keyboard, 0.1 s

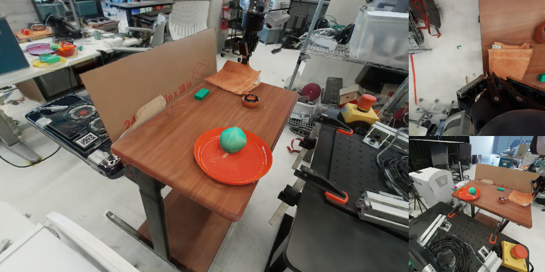R 178 273 797, 0 100 1, -58 1 -81, 9. Camera 347, 4 65 76, 100 -6 0

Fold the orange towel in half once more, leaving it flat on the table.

> x9
